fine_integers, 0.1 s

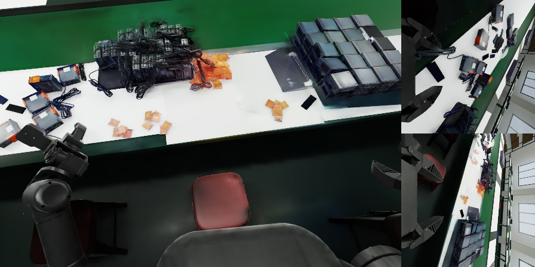R 256 -452 222, 75 28 -59, 34 -94 -2, 94. L 523 443 36, 68 39 -63, 64 -73 24, 94. Camera 140 24 734, 42 -6 -91, -15 -99 0
25602,-45164,22171,-26212,-4412,-13205,9440,52269,44337,3603,-25212,-11114,-13099,9440

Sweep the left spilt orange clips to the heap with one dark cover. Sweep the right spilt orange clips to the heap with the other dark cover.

25602,-45164,22171,-26212,-4412,-13205,9440,52679,43020,3301,-24968,-10821,-11931,9440
